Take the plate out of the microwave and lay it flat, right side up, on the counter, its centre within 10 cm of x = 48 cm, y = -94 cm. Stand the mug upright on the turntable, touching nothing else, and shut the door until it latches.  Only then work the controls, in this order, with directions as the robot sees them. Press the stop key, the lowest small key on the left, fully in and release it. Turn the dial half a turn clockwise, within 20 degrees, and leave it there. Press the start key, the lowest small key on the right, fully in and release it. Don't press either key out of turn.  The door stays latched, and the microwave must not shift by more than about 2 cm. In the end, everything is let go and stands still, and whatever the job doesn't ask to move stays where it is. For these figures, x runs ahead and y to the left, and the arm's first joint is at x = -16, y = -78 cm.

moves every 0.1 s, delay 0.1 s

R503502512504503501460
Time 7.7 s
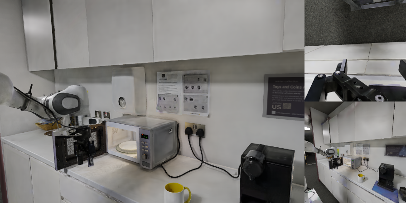C507 R427594460512597481428522566088e349509377

R506504525508506502460
R512508547515511504460
R518511563520515506460
R523512576523518507460
R526513584525520508467
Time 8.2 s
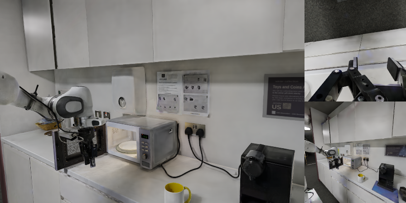C507 R430597472509599495434509575050e352508381

R527514588525521509477
R527514589526521509487
R527514589526521509500
R527515589526521509500
R527516588525521509500
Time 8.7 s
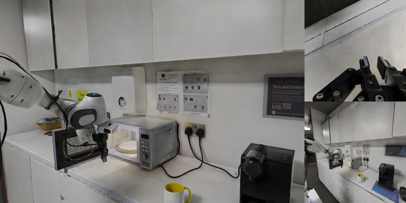C507 R438602503502596528455475586022e364507395

R528517588525520508500
R529518589526520508500
R530520589526519507500
R530521589526518506500
R530522589525517506500
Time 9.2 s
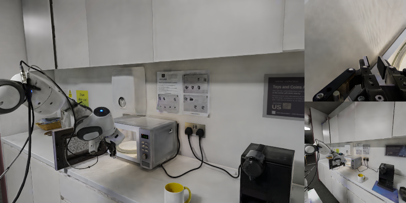C507 R445609533504581558483443580022e376511413

R530522586524516505500
R531520583524515505500
R533518576522515504500
R534515572521514504500
R531511560517512502500
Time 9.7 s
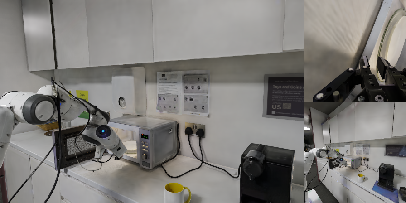C507 R451618560512562577504422562022e388523432

R527507550514510501500
R521503533509507499500
R515499522505504498500
R511496513502502498500
R508494508
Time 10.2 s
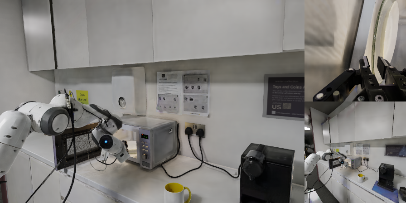C507 R456621573517552584512414550022e395534441

R506495505
R505496504
R503498503
R502500502
R502501501
